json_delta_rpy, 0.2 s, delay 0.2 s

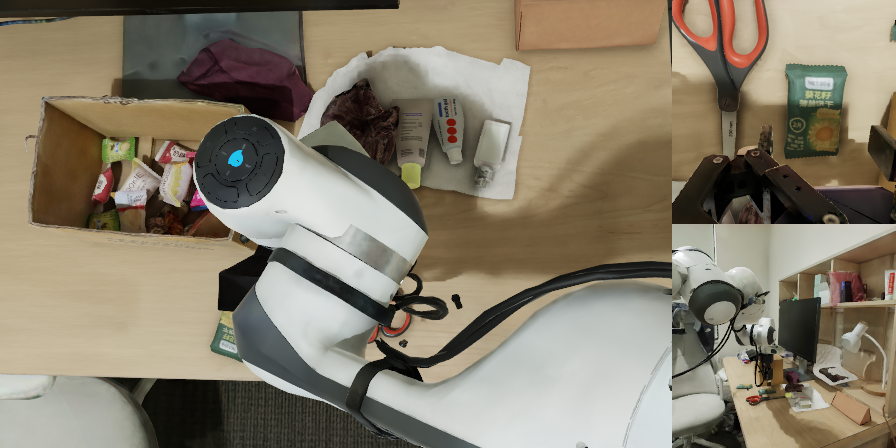R 619 254 57, 0 0 -100, 23 97 0, 73. Camera 469 132 868, 19 12 -97, -14 -98 -15

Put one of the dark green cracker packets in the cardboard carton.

{"arm": {"position": {"x": -0.1, "y": 0.3, "z": -6.4}, "grip": 0.83}}
